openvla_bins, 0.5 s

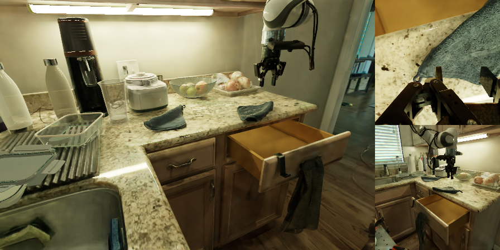R 365 -187 845, 5 92 39, -98 11 -14, 52. Camera 312, -4 -92 -40

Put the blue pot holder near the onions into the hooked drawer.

130 172 151 128 133 130 152
